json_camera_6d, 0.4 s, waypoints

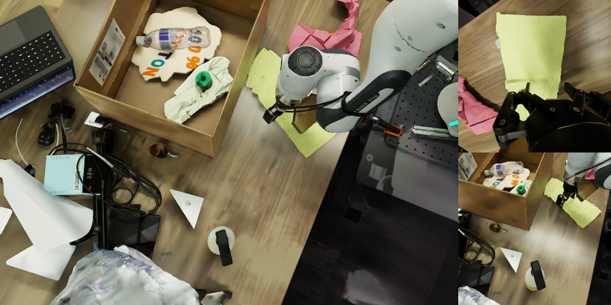R 160 -127 1163, 0 19 98, -76 63 -12, 87. Camera 1153, 1 -20 -98
{"arm": {"position": [0.160, -0.127, 1.163], "rotation": [0.645, 0.750, -0.148, -0.764, 0.633, -0.122], "gripper": 0.087}}

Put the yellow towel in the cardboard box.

{"arm": {"position": [0.150, -0.123, 1.184], "rotation": [0.661, 0.737, -0.142, -0.750, 0.648, -0.130], "gripper": 0.087}}
